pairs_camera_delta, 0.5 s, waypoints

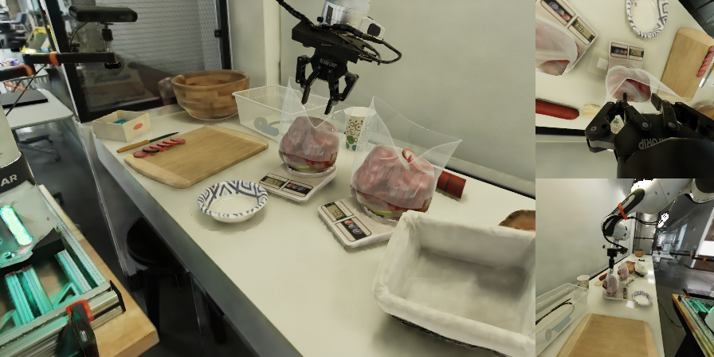R 113 -170 805, -20 80 57, -84 -44 31, 59. Camera 416, -3 -88 -47

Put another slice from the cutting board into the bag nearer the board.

position x=-93 y=-70 z=-29 rotation rx=+0.3 ry=+1.1 rz=+0.4 grip=-1
